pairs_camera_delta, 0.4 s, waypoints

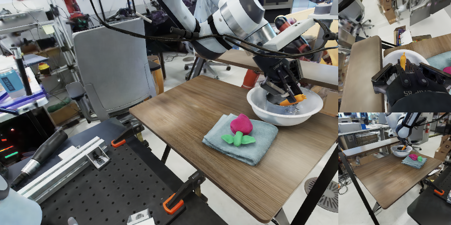R 366 -49 556, 57 82 4, -80 56 -21, 26. Camera 419, -14 -82 -55

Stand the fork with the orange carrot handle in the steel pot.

position x=-10 y=-17 z=-7 rotation rx=+0.0 ry=-0.1 rz=-0.1 grip=+6
